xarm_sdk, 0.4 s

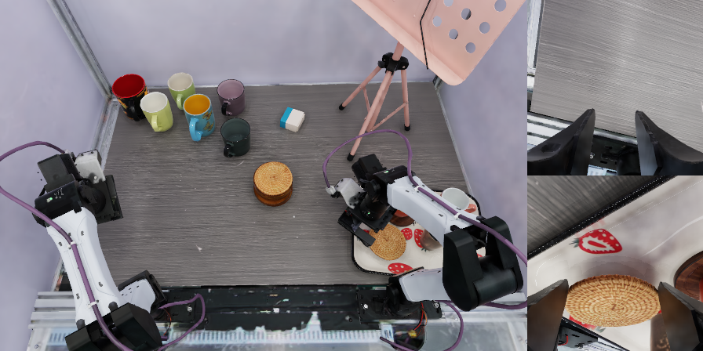R 181 -263 42, 5 2 -100, 77 -64 3, 82. L 179 391 176, 48 13 -87, 27 -96 0, 38. Camera -172 10 951, 50 2 -86, -1 -100 -2
right.set_servo_cartesian([181.4, -262.7, 42.0, 178.5, -2.8, 50.2])
right.set_gripper_position(799)
left.set_servo_cartesian([179.1, 390.9, 175.7, 179.7, -29.7, 16.0])
left.set_gripper_position(374)

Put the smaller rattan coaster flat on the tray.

right.set_servo_cartesian([175.6, -268.3, 15.9, 179.5, -2.4, 49.1])
right.set_gripper_position(752)
left.set_servo_cartesian([179.3, 390.9, 175.9, 179.6, -29.8, 16.0])
left.set_gripper_position(372)
